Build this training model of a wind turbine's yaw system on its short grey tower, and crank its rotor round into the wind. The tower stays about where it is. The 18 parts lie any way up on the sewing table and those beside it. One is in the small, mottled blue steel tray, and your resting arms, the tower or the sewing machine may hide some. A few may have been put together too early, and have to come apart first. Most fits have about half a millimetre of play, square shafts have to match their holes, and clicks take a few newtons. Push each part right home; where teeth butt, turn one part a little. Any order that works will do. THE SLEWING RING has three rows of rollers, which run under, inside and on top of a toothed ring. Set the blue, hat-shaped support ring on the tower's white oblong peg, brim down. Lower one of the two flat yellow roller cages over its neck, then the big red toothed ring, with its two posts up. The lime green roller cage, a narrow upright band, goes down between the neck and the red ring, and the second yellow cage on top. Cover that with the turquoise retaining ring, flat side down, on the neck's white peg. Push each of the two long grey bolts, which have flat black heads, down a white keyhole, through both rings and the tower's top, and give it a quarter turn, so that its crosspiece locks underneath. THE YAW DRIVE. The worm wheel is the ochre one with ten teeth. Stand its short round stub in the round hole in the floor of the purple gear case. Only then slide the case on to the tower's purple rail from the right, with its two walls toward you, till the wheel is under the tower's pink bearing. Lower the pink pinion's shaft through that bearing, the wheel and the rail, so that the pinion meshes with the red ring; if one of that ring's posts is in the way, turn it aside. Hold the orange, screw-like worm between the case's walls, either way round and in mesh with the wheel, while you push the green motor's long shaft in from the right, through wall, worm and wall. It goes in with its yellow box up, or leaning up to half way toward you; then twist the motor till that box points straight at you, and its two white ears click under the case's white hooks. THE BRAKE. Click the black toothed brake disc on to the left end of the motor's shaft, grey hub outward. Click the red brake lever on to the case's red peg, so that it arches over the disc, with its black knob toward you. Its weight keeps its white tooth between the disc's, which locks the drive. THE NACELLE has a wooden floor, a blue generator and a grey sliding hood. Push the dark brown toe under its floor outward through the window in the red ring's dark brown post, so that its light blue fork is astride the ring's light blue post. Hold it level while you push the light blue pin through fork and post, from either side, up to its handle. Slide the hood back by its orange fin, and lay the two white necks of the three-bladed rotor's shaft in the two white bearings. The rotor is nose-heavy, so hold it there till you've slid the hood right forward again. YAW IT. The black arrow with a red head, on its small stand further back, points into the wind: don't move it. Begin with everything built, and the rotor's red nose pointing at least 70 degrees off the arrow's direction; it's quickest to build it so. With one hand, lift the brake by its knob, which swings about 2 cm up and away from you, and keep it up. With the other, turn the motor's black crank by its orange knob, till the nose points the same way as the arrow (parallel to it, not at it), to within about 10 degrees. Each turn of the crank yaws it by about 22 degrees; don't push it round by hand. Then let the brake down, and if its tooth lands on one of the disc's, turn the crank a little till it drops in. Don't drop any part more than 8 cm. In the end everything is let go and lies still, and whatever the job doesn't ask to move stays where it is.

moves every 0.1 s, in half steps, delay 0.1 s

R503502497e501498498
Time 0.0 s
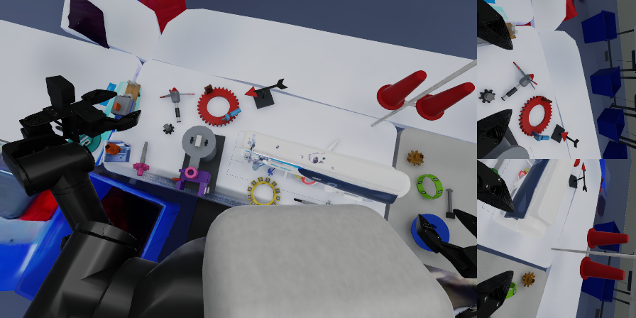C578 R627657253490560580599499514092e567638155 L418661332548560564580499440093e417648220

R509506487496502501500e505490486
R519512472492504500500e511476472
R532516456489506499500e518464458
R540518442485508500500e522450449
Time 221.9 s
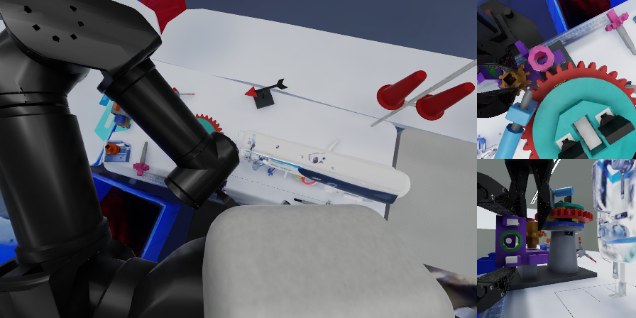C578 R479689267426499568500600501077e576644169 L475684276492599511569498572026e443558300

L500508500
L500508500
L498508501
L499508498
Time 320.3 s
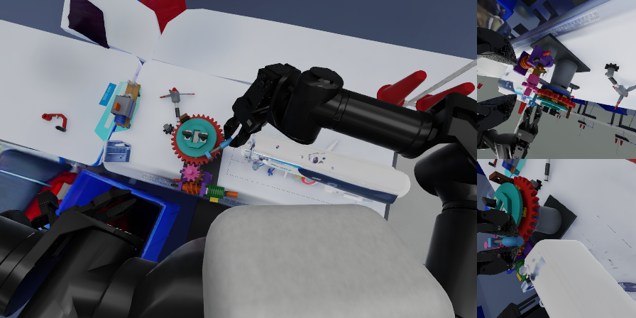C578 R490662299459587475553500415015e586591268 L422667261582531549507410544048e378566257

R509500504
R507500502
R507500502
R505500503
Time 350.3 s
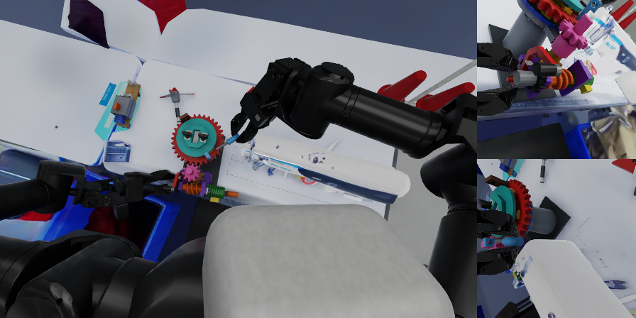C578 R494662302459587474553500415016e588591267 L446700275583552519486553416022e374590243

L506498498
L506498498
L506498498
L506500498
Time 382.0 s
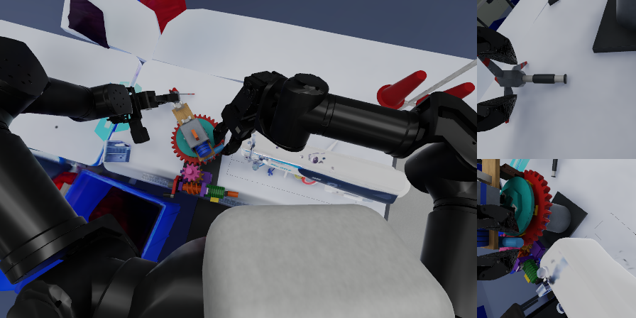C578 R483662294459587474553499415026e582592269 L437705355545578543412548506050e404576290

L507508504
L508508506
L507504504
L503502503500498500465
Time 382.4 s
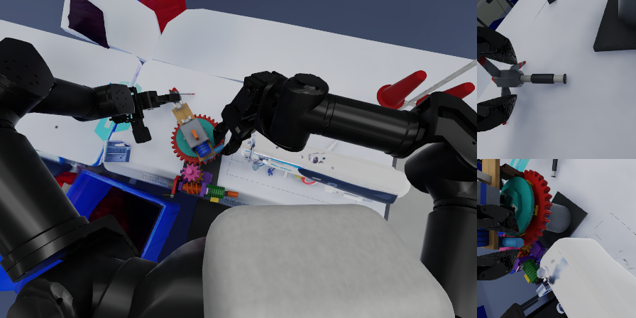C578 R483662294459587474553499415026e582592269 L438706355545578543412548506050e405577290

L502500501500498500465
L504500501500500500473
L502500499500500500487
L502500499500500500487
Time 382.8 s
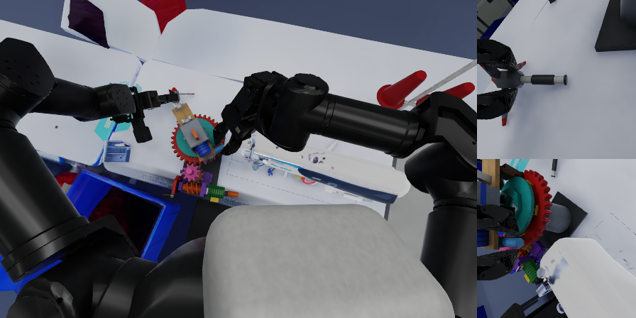C578 R483662294459587474553499415026e582591269 L438706356545578544412547505029e405577291

L502500499500500500486
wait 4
R509480512501502502500e508490500
R526440528497506505500e524474496
R530424535498508507500e530468494
R515454527501504504500e515480496
R504488507
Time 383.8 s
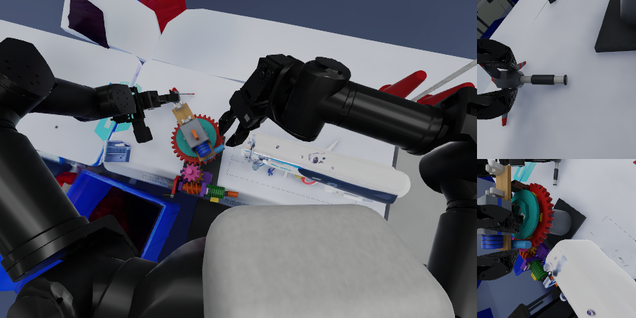C578 R487652299455586474550499413026e586588268 L438706356545578544412547505029e405577291

hold
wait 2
R488494495496504509500e507510496
R466476488487512530500e525530485
R449450487478524551500e544550470
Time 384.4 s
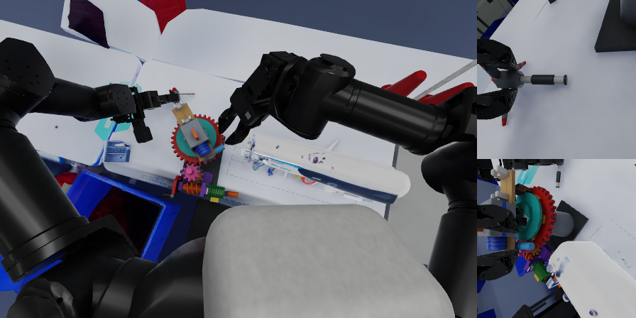C578 R485650299450582473548501412026e587589267 L438706356545578544412547505029e405577291

R452430498473532561500e551562459
R468426511474532557500e548556456
R488446516483526538500e533538468
R498476509494512516500e516518483
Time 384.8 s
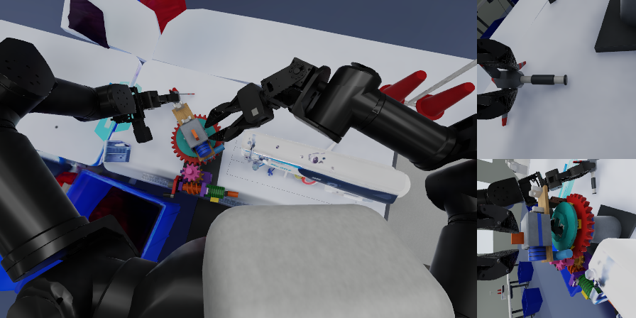C578 R477637299419553476529500404026e595598261 L438706356545578544412548505029e405577291

R500492500
hold
hold
hold
R491504496498500501511
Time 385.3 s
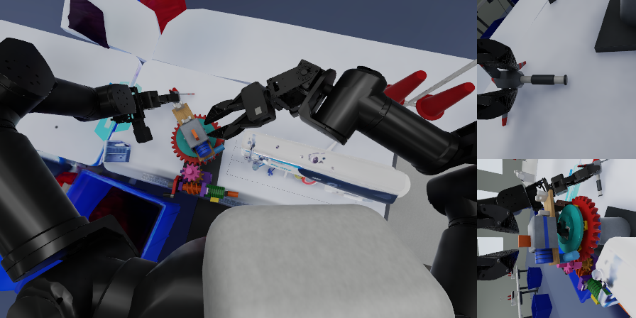C578 R477635300416549478526500403026e597600259 L438706356545578544412547505029e405577291

R484508496498500501511
R482510494500500500509
R484512496
R486510495
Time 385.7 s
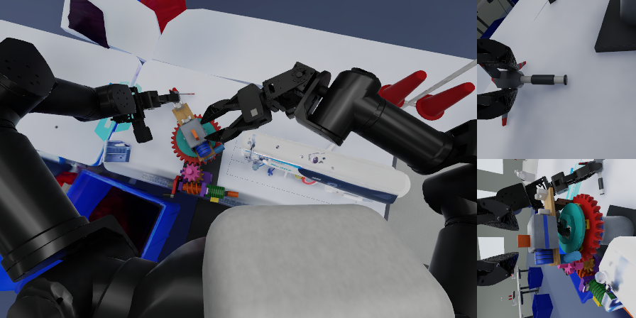C578 R474636299415548477526500403036e596601260 L438706356545578544412547505029e405577291

R486510495
R489510497
R491508498
R492506500
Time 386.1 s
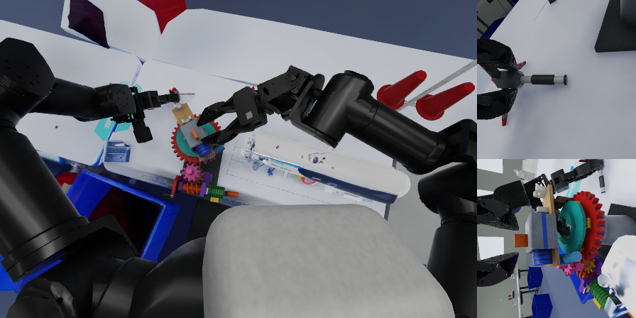C578 R472638298416548477526500403037e594602260 L438706356545578544412547505029e405577291

R492506500
R491508498
R493508498
R494508500
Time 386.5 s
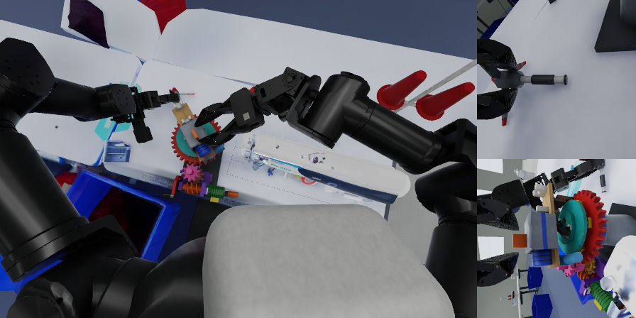C578 R470638298415548477526500403037e593602261 L438706356545578544412547505029e405577291

R494506500
R492506500
R492506500
R496506499
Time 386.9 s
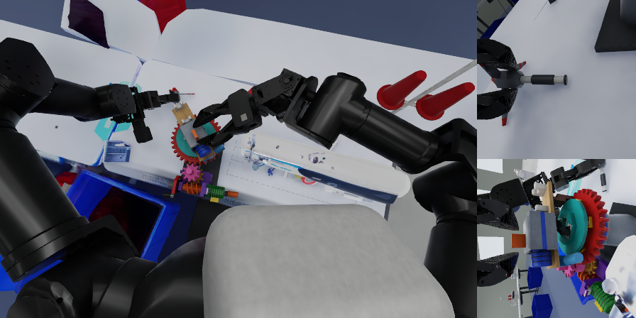C578 R469639298416548477526500403037e593603261 L438706356545578544412547505029e405577291

R496506499
R494508500
R493508498
R494506500
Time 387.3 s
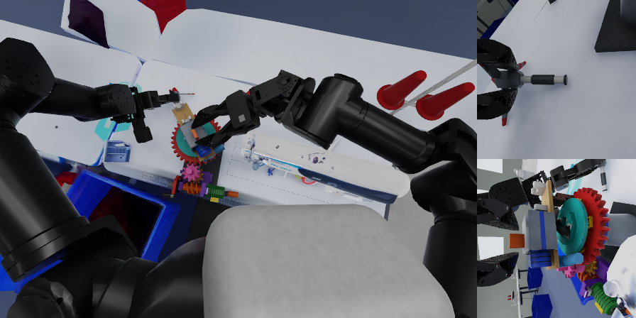C578 R468640297416548477526500403037e592603261 L438706356545578544412547505029e405577291

R494504500
R496504501500500500474
R500504500500500500474
R500504500500500500480
